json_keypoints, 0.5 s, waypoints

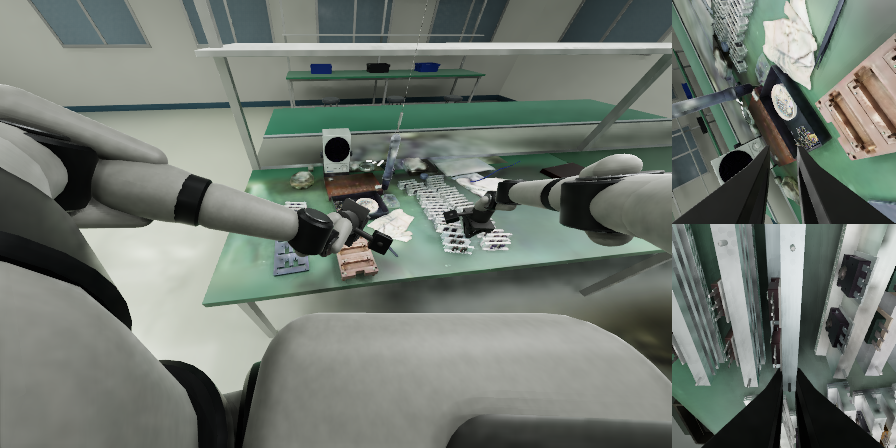R 528 -443 30, -1 -9 -100, 99 -15 0, 8. L 436 -11 196, 67 -45 -59, -42 42 -80, 20. Base. Camera 62 59 567, 70 0 -72, 0 -100 0
{"right": {"points": [529.9, -431.6, 149.7, 514.1, -440.7, 30.2, 542.3, -444.9, 30.2]}, "left": {"points": [355.7, 43.0, 266.3, 427.7, -2.7, 179.7, 444.4, -19.4, 211.4]}, "base": [0.0, 0.0, 0.000]}

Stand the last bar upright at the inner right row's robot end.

{"right": {"points": [531.6, -433.2, 147.5, 520.6, -442.6, 28.0, 540.4, -445.5, 28.1]}, "left": {"points": [355.8, 43.0, 266.4, 427.7, -2.7, 179.5, 444.7, -19.7, 211.8]}, "base": [0.0, 0.0, 0.001]}
